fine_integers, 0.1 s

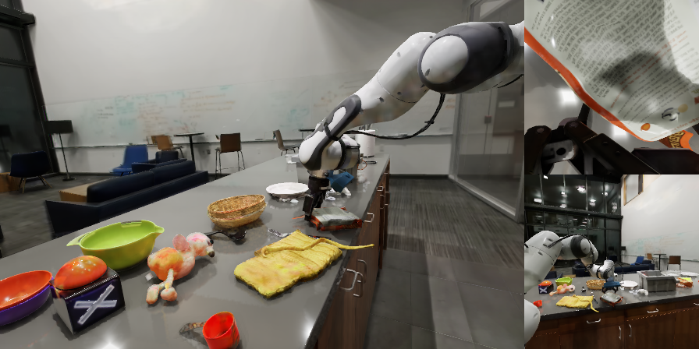R 757 56 14, 19 8 -98, -55 83 -4, 85. Camera -17 562 377, 90 -37 -21, -39 -92 -6
75695,5627,1373,-8512,28071,291,8500

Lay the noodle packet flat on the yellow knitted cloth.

73752,3806,1962,-6232,28773,268,8500
